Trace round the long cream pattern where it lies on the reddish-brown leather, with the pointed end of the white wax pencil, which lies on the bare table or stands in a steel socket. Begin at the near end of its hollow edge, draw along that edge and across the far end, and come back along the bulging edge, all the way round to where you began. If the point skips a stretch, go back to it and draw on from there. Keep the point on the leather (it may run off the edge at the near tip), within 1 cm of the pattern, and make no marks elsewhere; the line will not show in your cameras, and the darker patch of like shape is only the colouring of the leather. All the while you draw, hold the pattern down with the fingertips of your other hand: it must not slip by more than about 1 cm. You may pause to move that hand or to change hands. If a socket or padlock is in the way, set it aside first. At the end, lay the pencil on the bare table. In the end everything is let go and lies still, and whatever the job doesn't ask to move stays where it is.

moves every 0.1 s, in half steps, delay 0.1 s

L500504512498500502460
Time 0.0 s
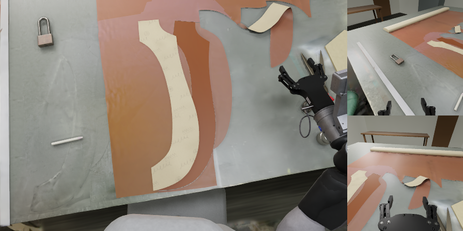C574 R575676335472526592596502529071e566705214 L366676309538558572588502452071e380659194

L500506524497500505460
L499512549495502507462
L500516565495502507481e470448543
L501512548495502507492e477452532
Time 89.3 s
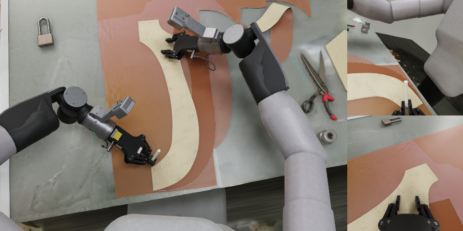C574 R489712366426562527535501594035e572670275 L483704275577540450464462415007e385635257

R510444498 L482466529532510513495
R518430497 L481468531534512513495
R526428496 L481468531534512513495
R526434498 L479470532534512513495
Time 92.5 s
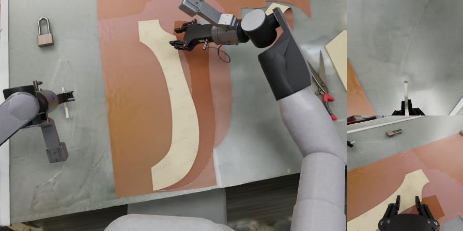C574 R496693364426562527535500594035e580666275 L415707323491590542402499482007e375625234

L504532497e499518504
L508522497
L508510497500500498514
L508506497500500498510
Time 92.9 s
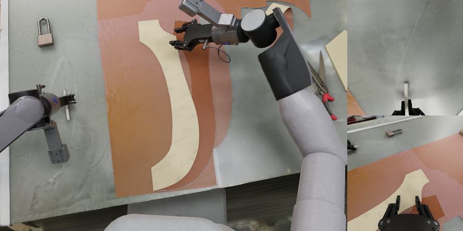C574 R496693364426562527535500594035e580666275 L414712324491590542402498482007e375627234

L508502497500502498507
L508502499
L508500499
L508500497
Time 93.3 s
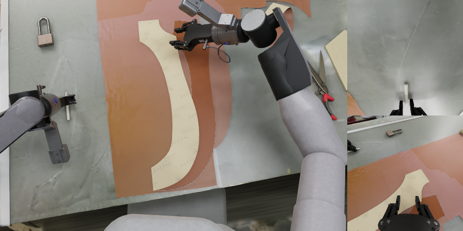C574 R496693364426562527535500594035e580666275 L414713323491590542402499482016e375627234

L508500497
L506500499
hold
hold
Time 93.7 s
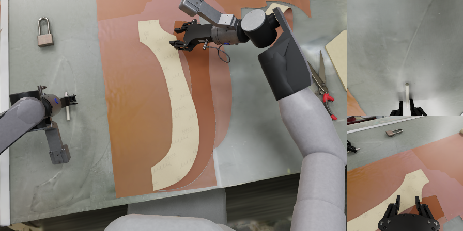C574 R496693364426562527535500594035e580666275 L415713323492590542402499483016e375627234

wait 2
L500488500
L500476500
L498456502
L501450504
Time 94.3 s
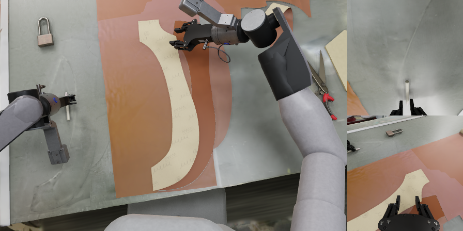C574 R496693364426562527535500594035e580666275 L415709322492591541401499483016e374627234

L501462506
L499468504
L498468500
L499468504
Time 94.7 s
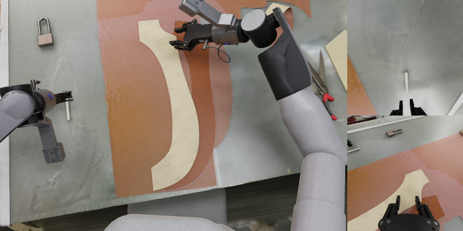C574 R496693364426562527535500594035e580666275 L415703323492591541401499483016e374626232

L501474504
L500480502
L498484502
L498486502
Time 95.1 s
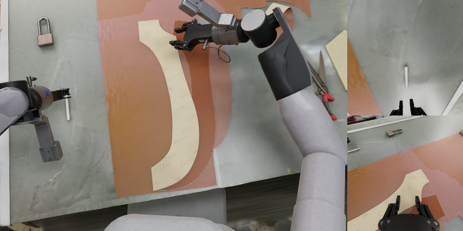C574 R496693364426562527535500594035e580666275 L416699323492591541401499483016e374626232

L498486502
L498484502
L498484502
L498488502
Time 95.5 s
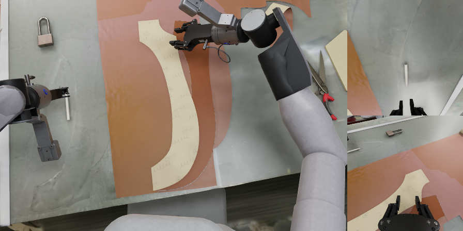C574 R496693364426562527535500594035e580666275 L416697323492591541401499483016e374626231

L498494500
hold
hold
hold
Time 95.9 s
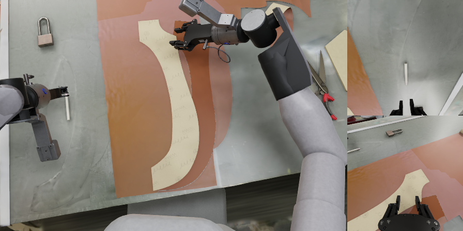C574 R496693364426562527535500594035e580666275 L415696323492591542401499483016e374626231

hold
hold
hold
hold
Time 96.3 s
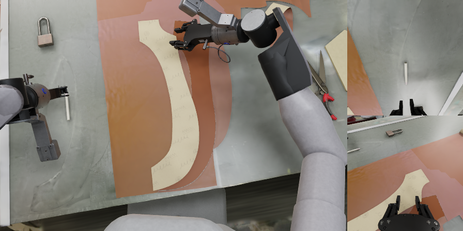C574 R496693364426562527535500594035e580666275 L415695323492590542401499483016e374626231

hold
hold
hold
hold
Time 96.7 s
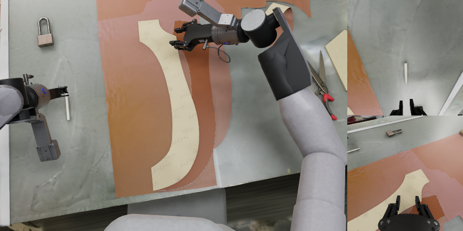C574 R496693364426562527535500594035e580666275 L415695323492590542401499483016e374626231

hold
hold
hold
hold
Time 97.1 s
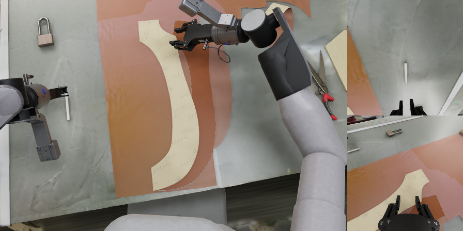C574 R496693364426562527535500594035e580666275 L415695323492590542401499483016e374626231

done
